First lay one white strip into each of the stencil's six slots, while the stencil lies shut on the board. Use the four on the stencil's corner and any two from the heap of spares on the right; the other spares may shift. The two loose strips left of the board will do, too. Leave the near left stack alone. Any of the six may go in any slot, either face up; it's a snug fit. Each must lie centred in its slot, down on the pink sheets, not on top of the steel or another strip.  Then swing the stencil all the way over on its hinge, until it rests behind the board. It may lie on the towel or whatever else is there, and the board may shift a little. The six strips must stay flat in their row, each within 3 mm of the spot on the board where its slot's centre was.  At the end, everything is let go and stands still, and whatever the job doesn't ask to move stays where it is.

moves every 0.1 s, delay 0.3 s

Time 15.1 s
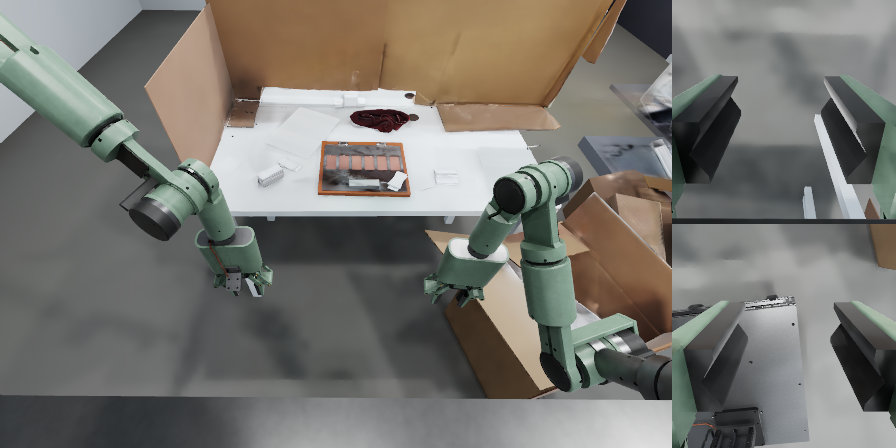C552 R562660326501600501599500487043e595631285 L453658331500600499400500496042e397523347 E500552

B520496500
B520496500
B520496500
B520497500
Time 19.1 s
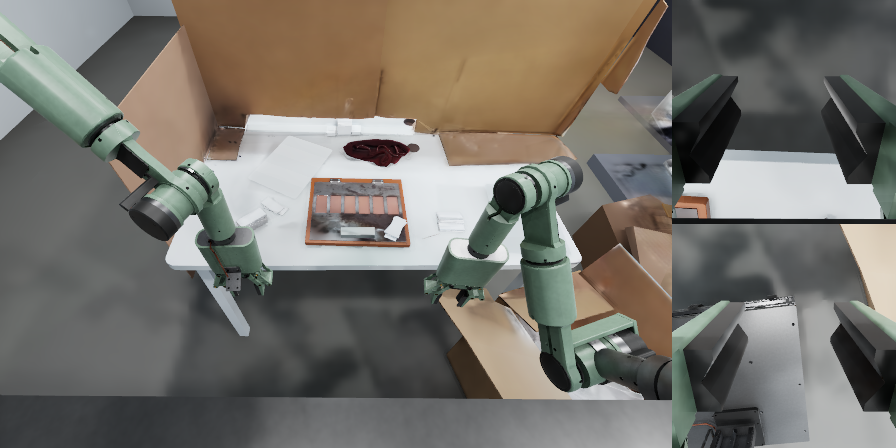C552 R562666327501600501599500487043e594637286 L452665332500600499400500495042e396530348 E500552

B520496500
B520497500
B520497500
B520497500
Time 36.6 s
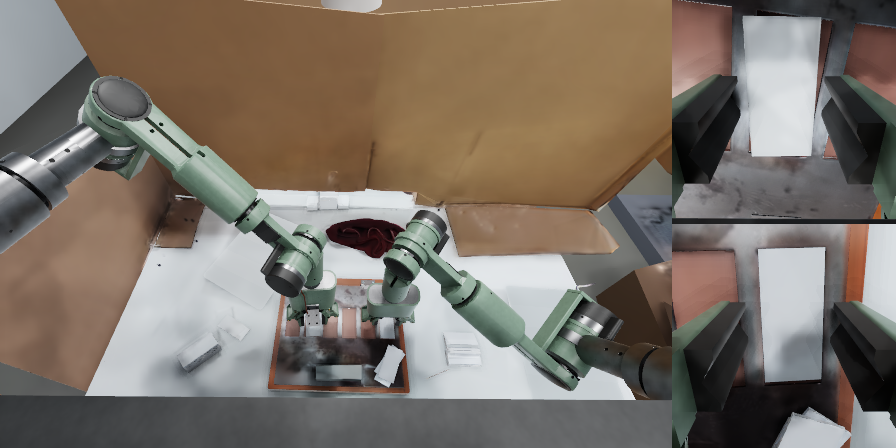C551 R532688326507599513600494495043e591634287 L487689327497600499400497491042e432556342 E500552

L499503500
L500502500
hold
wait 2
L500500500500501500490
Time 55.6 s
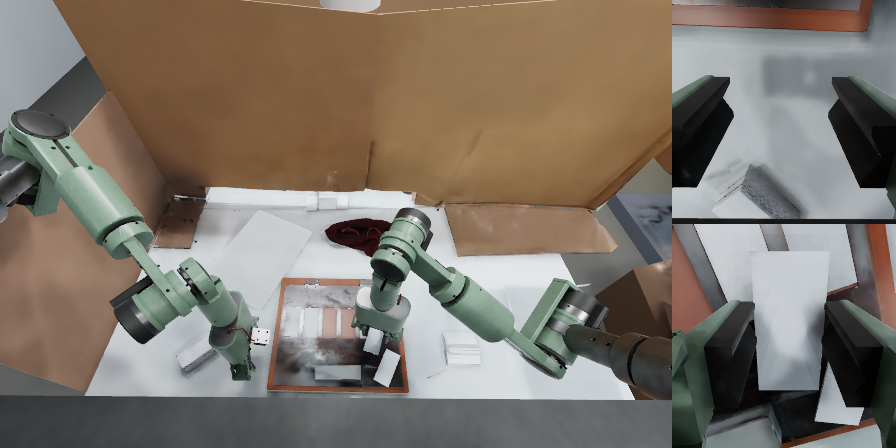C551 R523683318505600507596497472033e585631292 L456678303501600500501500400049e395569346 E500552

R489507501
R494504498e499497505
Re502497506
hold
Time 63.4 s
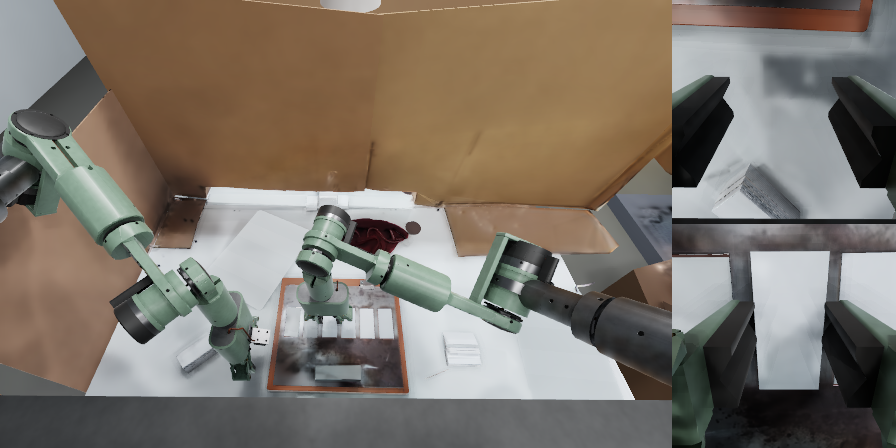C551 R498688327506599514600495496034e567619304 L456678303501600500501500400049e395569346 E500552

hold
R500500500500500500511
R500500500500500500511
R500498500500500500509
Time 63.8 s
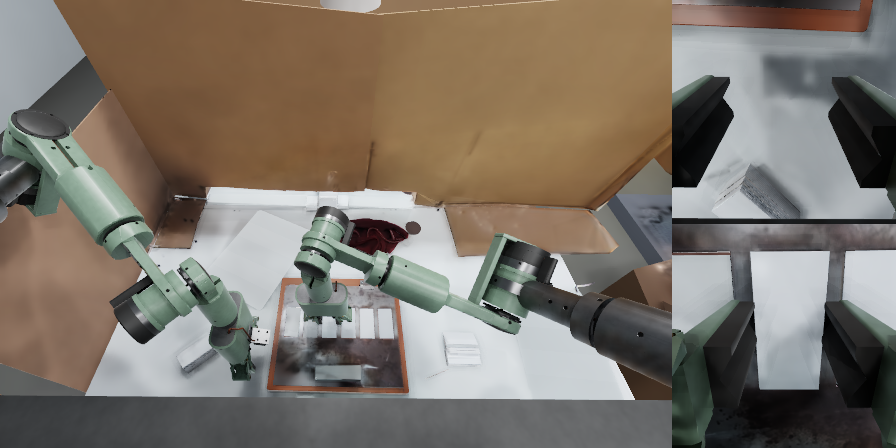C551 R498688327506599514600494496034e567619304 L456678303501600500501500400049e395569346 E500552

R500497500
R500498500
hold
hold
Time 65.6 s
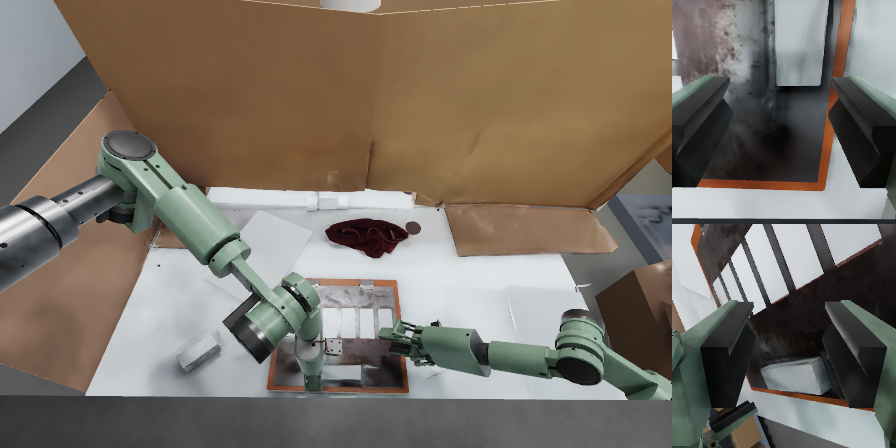C551 R532675306426557535543581459035e661621246 L497680298501600500501500400049e430573339 E500552

R513499498500503504500e510490506 L501502500
hold
hold
hold
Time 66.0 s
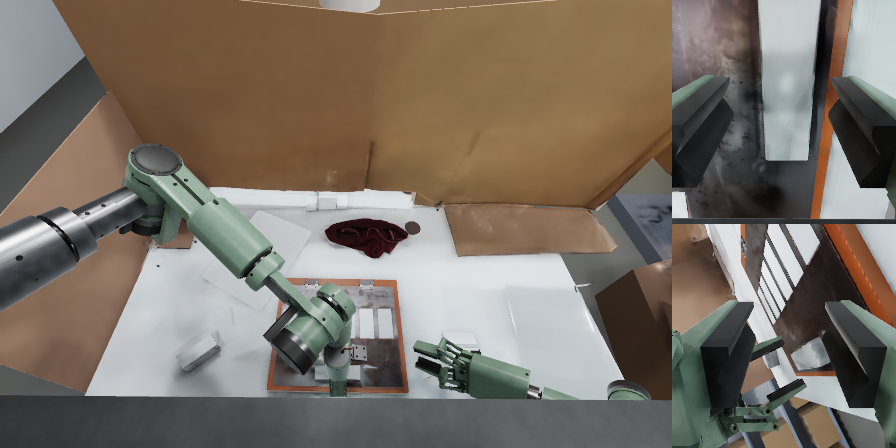C551 R544674303421540546518588455035e678606243 L502683297502600500501500400049e438575335 E500552

hold
L500506499
L500513499
L500513498501501500494
L500512498501501500494
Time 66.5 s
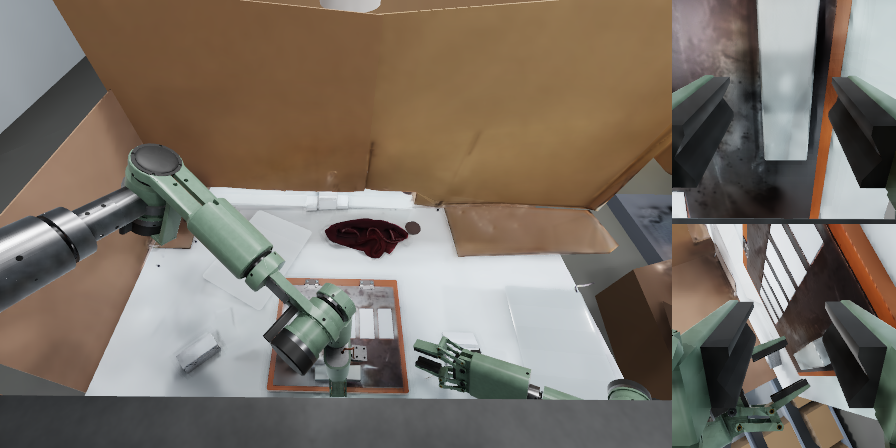C551 R544674303420540546518588455035e678606243 L502684297502600500501500400049e438576334 E500552

L500507499500500500473
L500501500500500500478
L500500500500500500487
L500500500500500500493
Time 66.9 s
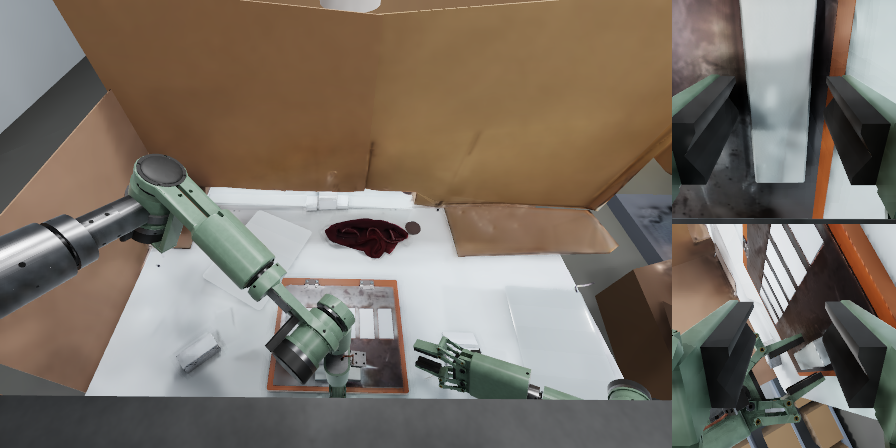C551 R544674303420540546518588455035e678606243 L502689296502600501500501400035e438578333 E500552

L500500500500500500493
L500500500500500500493
L500498500
L500497500499500500490
L500495501497500500490
L500494500496500501490
L500489501494500501490e491499504
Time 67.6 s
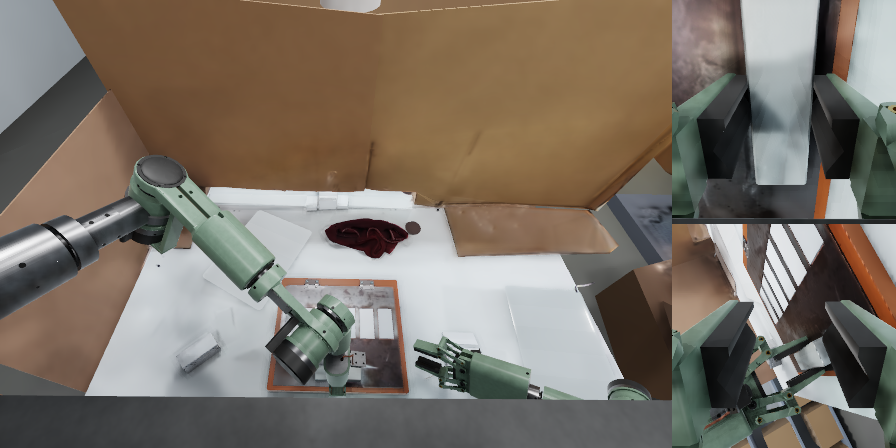C551 R544674303420540546518588455035e678606243 L502689296502600501501501400030e438578333 E500552

L499484502492500500490e487498507
L499480502489500500490
L500477504488500500490
L500477506489500500490
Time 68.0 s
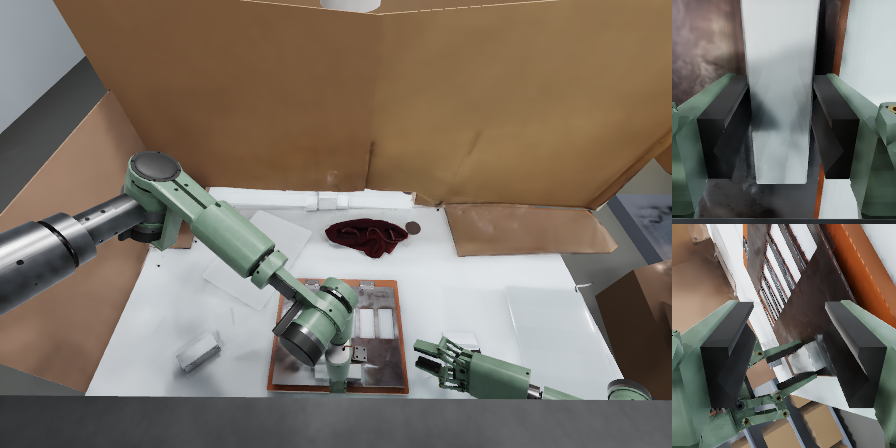C551 R544674303420540546518588455035e678606243 L502684296501600491500491400030e435577335 E500552

L499479506489500500490
L499485504492500501490
L500491503495500501490
L499496502
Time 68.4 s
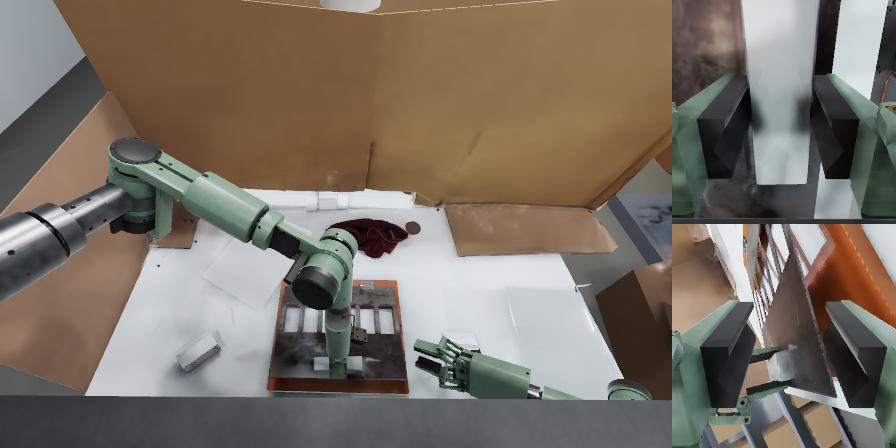C551 R544674303420540546518588455035e678606243 L502676298501597476500476403029e430574338 E500552

hold
hold
hold
R493501504
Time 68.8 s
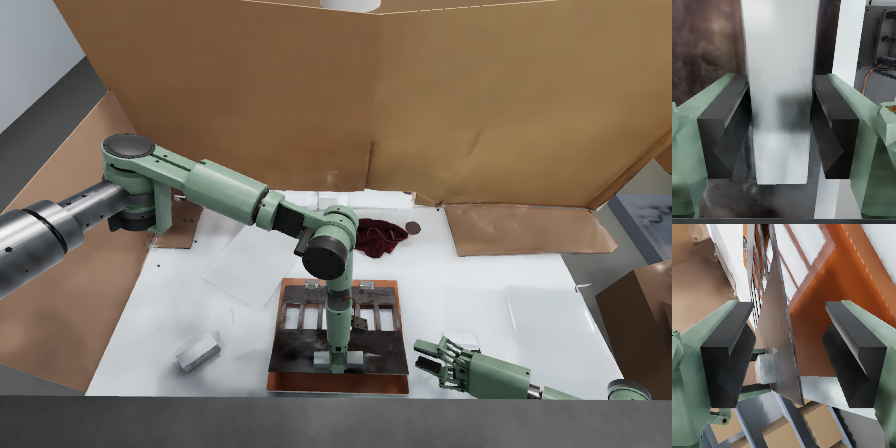C551 R544674303420540546518588455035e678606243 L502672299500595470500470405029e429573339 E500552

R487503510
R483504513500501501492
R482504514500501501492
R483504513500500500486
R484503512500500500492
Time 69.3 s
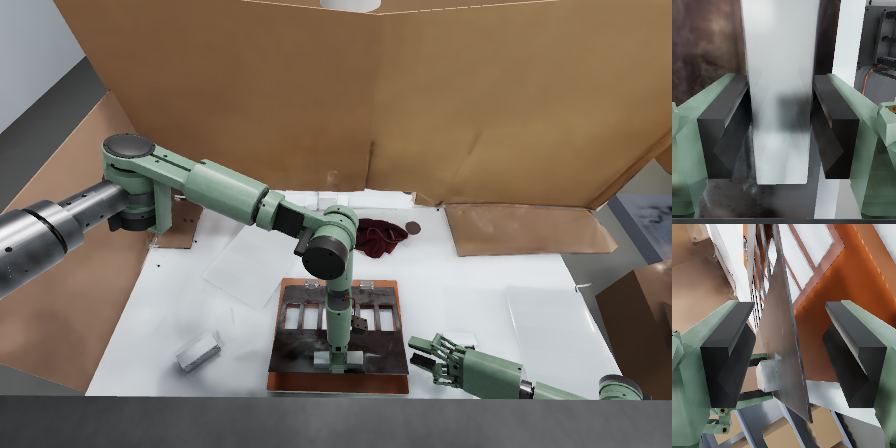C551 R541674306420539546517588455034e675609244 L502672299500595470500470405029e429573339 E500552

R491502506500500500495 L500500500500500500522
R498500501 L501500500500500499522
L500500500500500500519
L500500500500500500505
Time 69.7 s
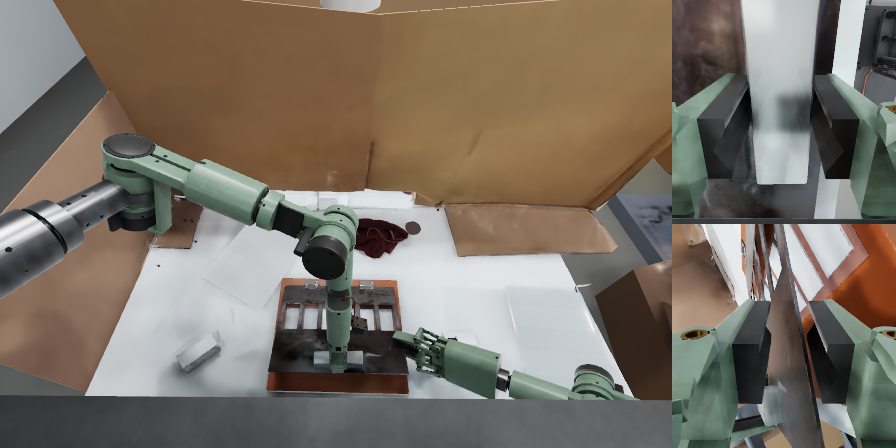C551 R535677310421540546518587455019e669615245 L502672299500595469500469405030e429573339 E500552

hold
hold
hold
L498486503
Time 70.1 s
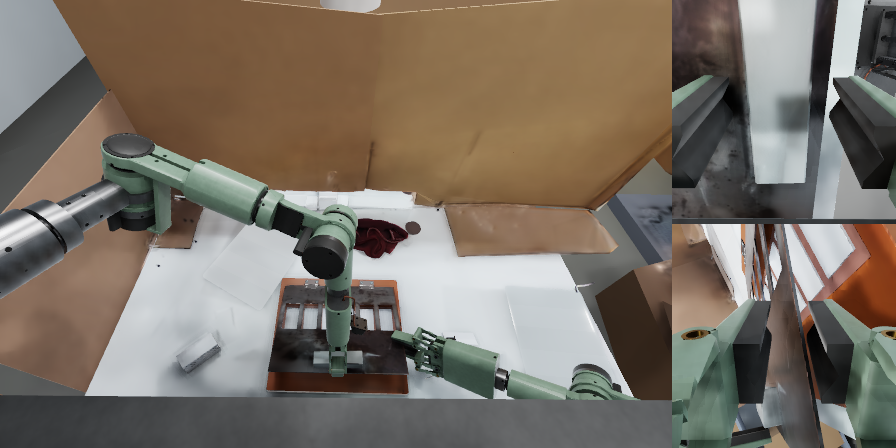C551 R534677311421540546518587455019e669616245 L502672299500595469500469405050e428573340 E500552

L497473505
L481469487
L464469466
R500496502498501501500 L459471461
R500492503496502502500 L459471459e480482509
R500485507493503504500 L468477468e487485506
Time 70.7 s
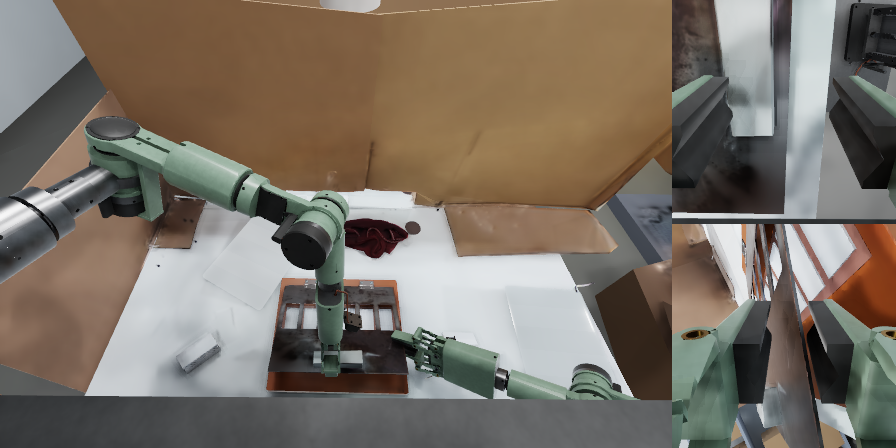C551 R534677311421540546518587455019e669616245 L494660292501595469500469405050e423567343 E500552

R501480510490505506500 L476484477
R501473516487506508500 L489493490
R501470520484507509500 L498498498
R500468528482507511500e494505504
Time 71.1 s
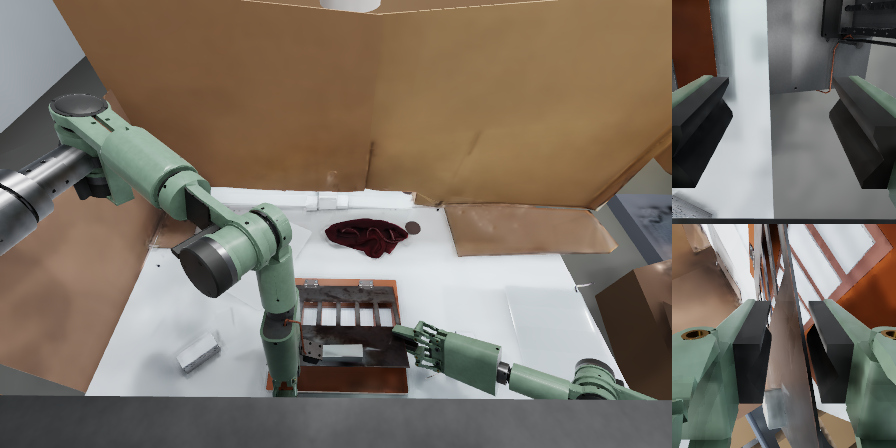C551 R534672313421540546512584447019e669616244 L481651279500595469500469405050e416562346 E500552

R500468532479505512500
R500471538478505513500 Le498508499
R500475541478505513500 Le498509498
R498482544476505513500
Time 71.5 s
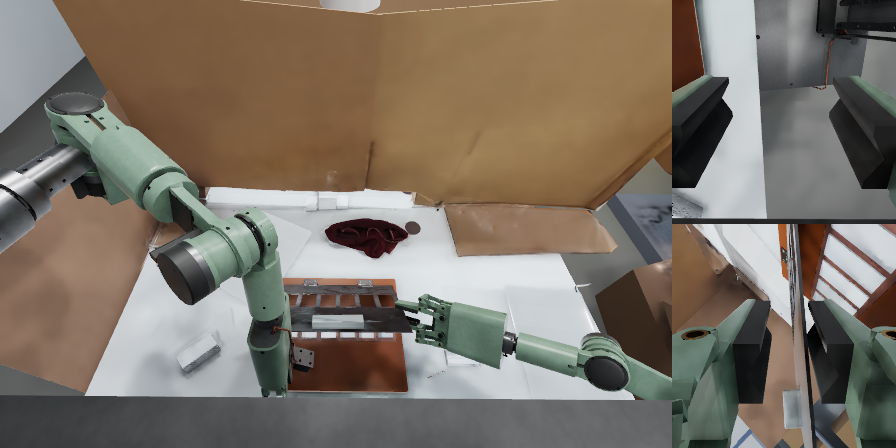C551 R534660323419540544493567426019e667617245 L479650277500595469500469405050e415562346 E500552

R498488547475506513500e480513530
R497495546474506513500e474516528
R496503544473505513500
R497509545473507512505
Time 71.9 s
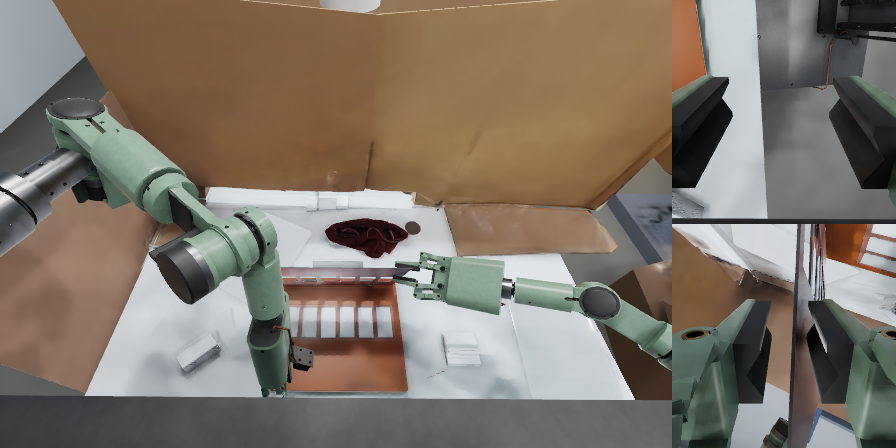C551 R534649344414537537473528408019e663620261 L479650277501595469500469405050e414564346 E500552

R496511543472509511505 Le499509498
R497516540472511510507 Le498510498
R498518539472512509505e473508522
R498521536471512509506e471508520
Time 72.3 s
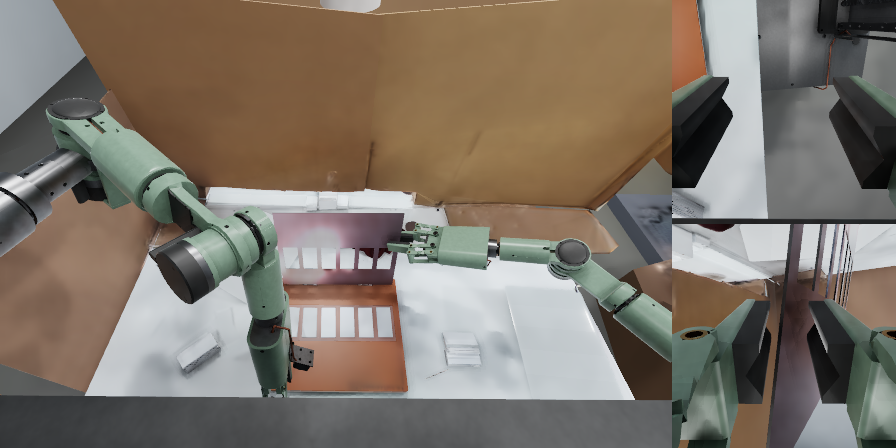C551 R534652362412535533461488409020e654624272 L479649278501595469500469405050e414564346 E500552

R497524535471512510500
R498528532471515509506
R499531529471517508500
R499529523475515507507 Le499508498
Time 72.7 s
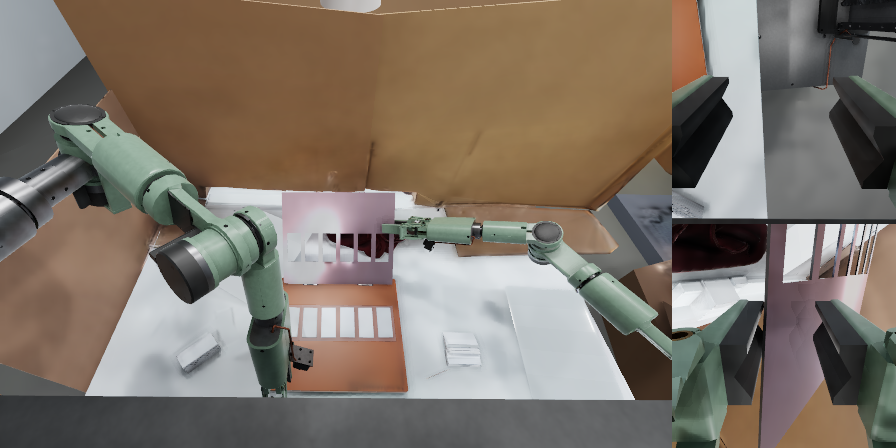C551 R533662381413536534450440438027e642627283 L479650278500595469500469405050e414566345 E500552

R499527518479513506506 Le499509498
R498522513483511506506
R498519509486510505500
R499515507489508504500
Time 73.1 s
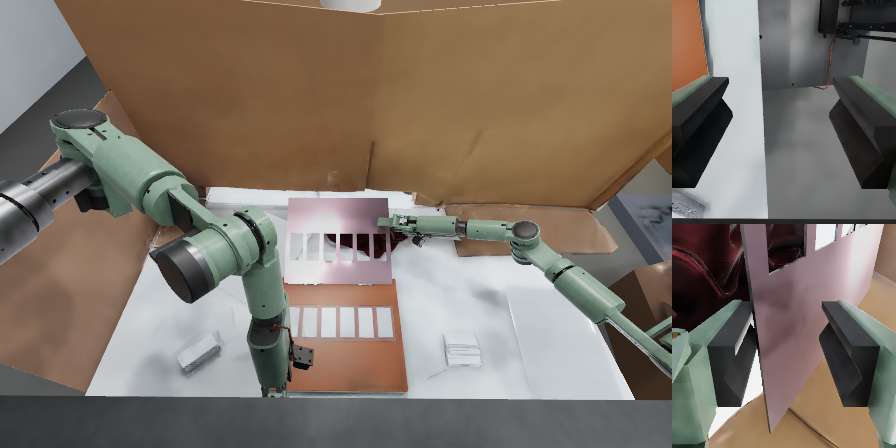C551 R533676391418541539448417479034e634628288 L479650278500595469500469405050e413567345 E500552

R499511505491506503500 L499498500
R500511503492505502500e482495499
R500509502494504502500e482492499 Le498504495
R501507501496503500500 L500504500e498508495
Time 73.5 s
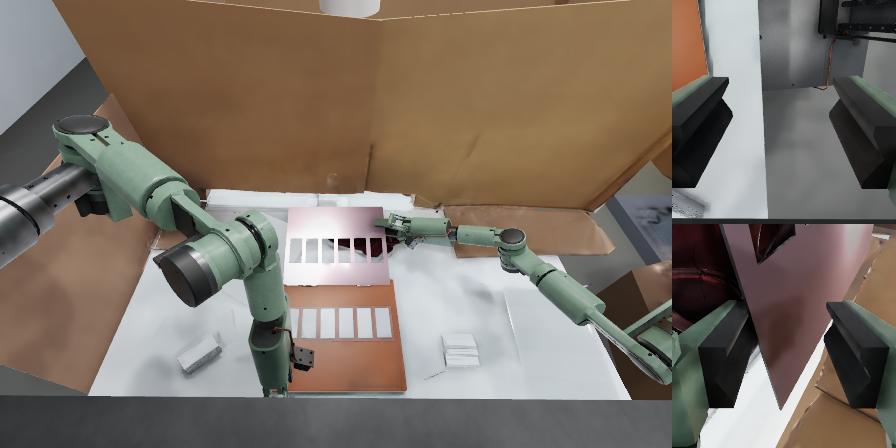C552 R530684394419541541454411497036e627631289 L477653276501595469501469405050e411571342 E500552

R500505500 L500504499
R500505500 L500505500
R500505499 L500504500
R500505499 L500504500
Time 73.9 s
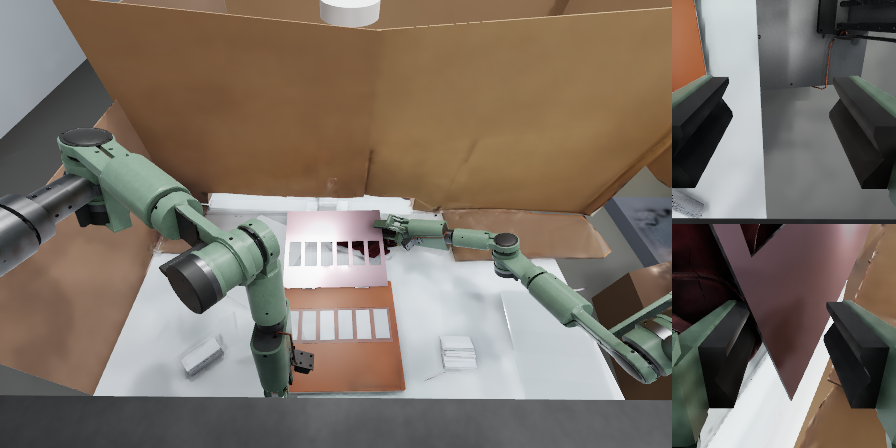C552 R531691394420541543457410506036e623635287 L478659275501595469501469405050e411578340 E500552

R501505499 L500502500
R501505499
R501505499
R501505499
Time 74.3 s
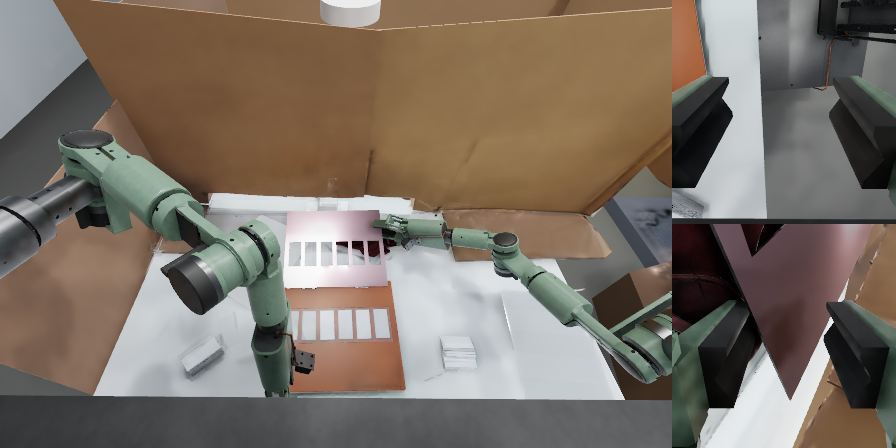C552 R531691394420542543456410505036e623635287 L478660275501595469501469405050e411578340 E500552

R500505499497501502500e494501499
R500505500497501502500e493502499
R501507499497502502500e494497500 L500503500
R501505498496502501500e494493500 L500500500
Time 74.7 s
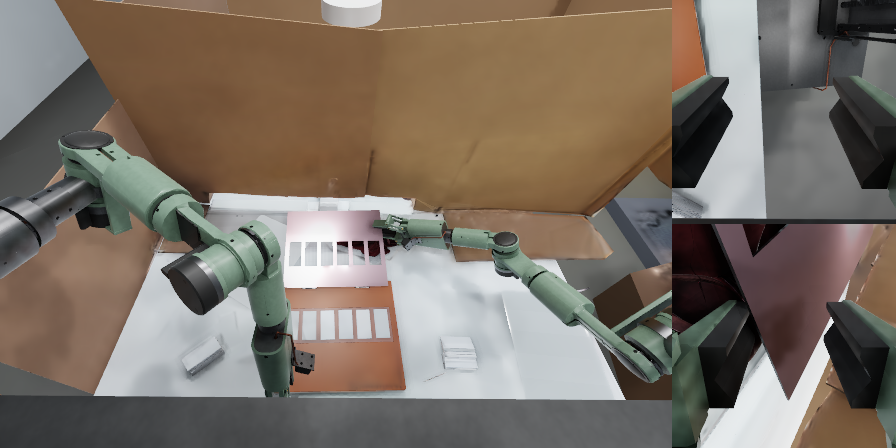C552 R531691394420542543455411503036e623635288 L478660275501595469501469405050e411578340 E500552

R500503499 L499495499
R500505498 B501500494
R500505498 B501500494
R506505497 L500502500 B501500494
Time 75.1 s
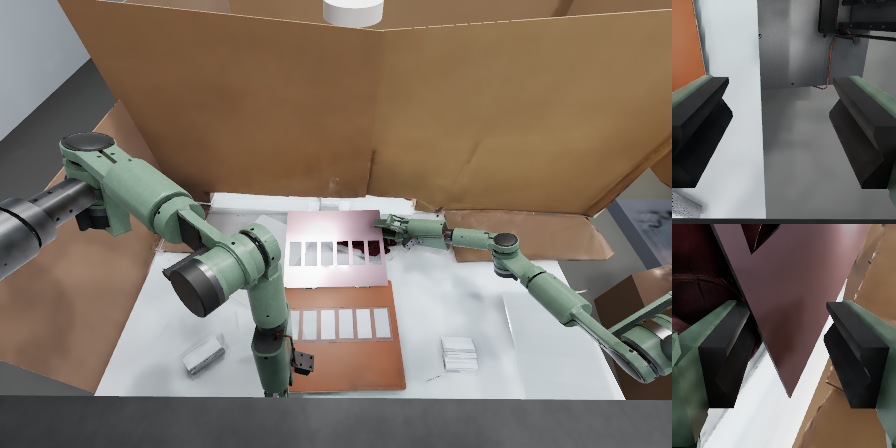C552 R531691395420541543457410505036e622635287 L478661275501595469501469405050e411579340 E500552

R512505496 B501500494
R515504496 B501500494
R516505495 B501500493
R521505494
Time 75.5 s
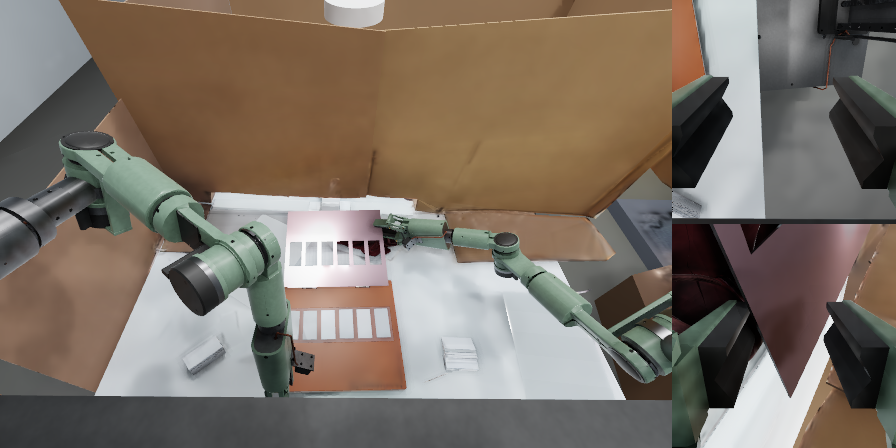C552 R531691395420541543457410505036e623635287 L478660275501595469501469405050e411579340 E500552

R526504494
R530489494
R533474494
R527475495
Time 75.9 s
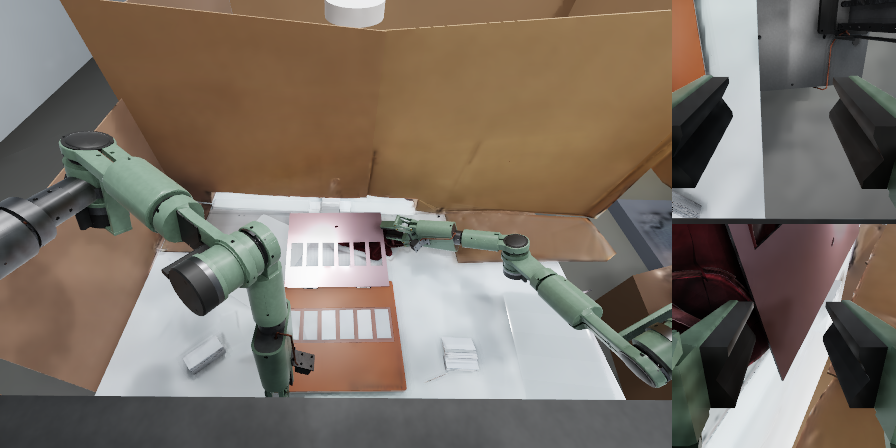C552 R539691392419541542458410505035e632632286 L478660275501595469501469405050e411579340 E500552

R520480494e563452526
R515485502
R503496500
hold
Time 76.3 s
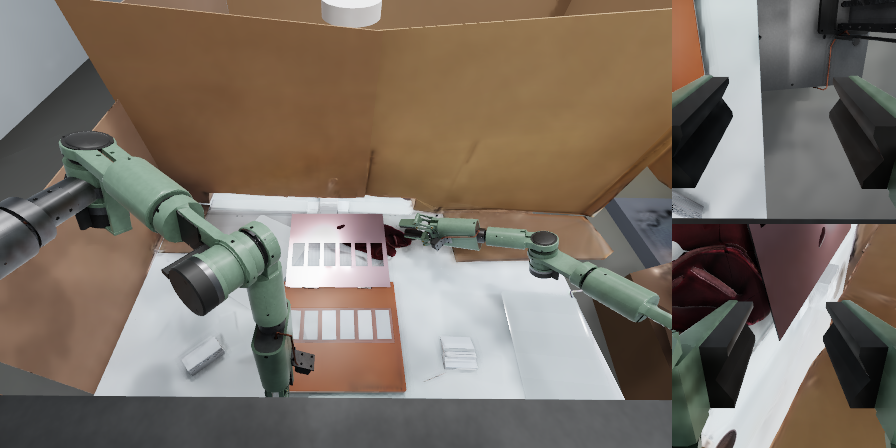C552 R550684390420542543456410507036e650623289 L478660275501595469501469405050e411579340 E500552

hold
hold
hold
hold
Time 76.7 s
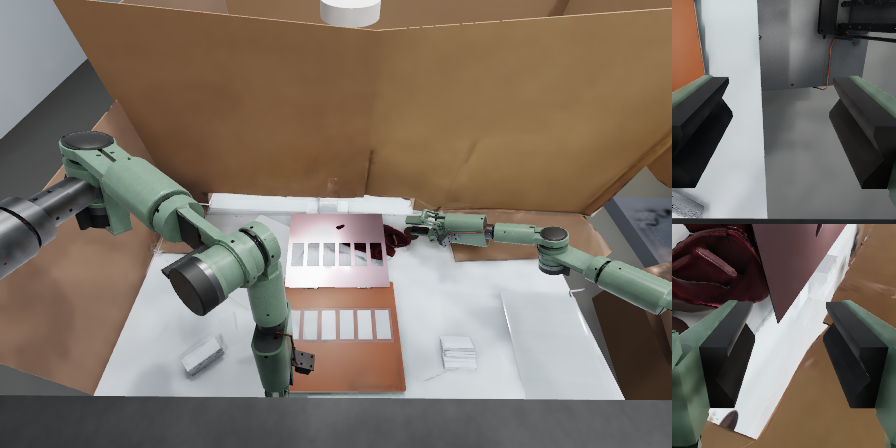C552 R552682391421543543455411507036e656618292 L478660275501595469501469405050e411579340 E500552

hold
hold
hold
hold
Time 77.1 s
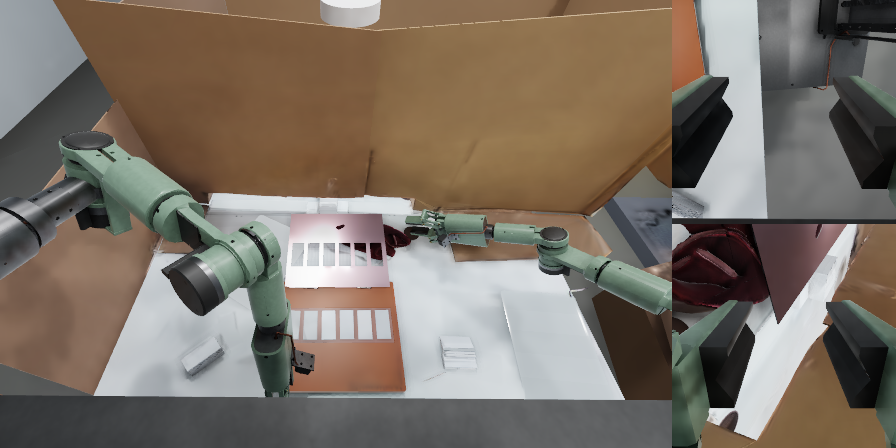C552 R552682390421543543455411507036e656618292 L478660275501595469501469405050e411579340 E500552

hold
hold
hold
hold
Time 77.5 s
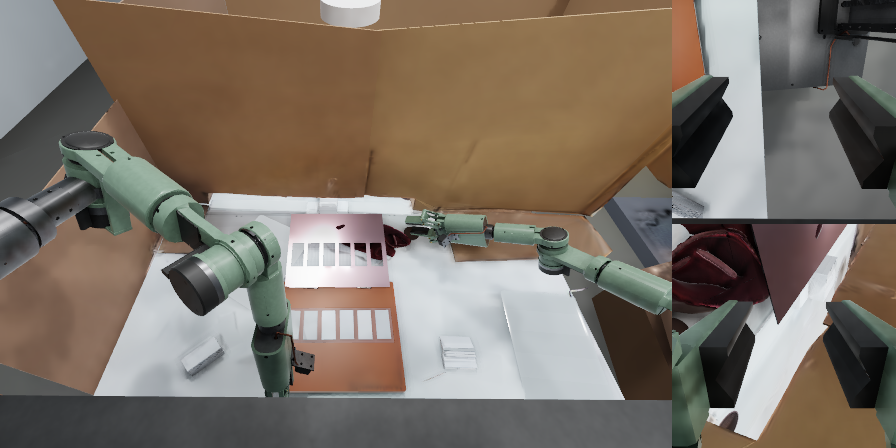C552 R552682390421543543455411507036e656618292 L478660275501595469501469405050e411579340 E500552

hold
hold
hold
hold
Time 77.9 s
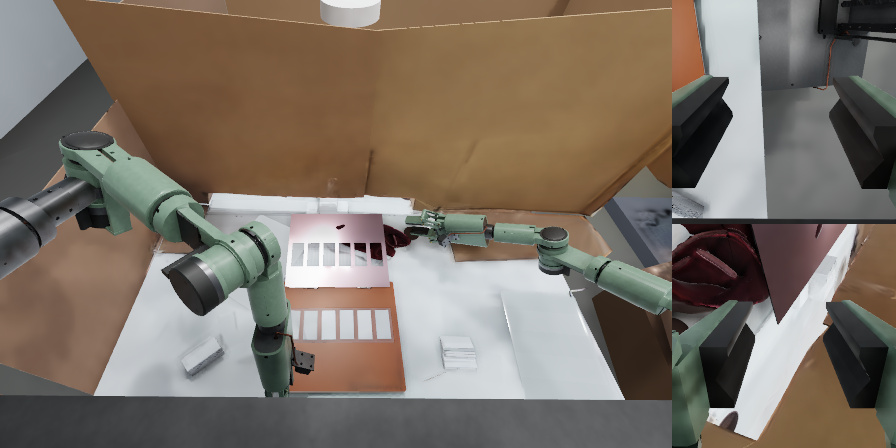C552 R552682390421543543455411507036e656618292 L478660275501595469501469405050e411579340 E500552

done
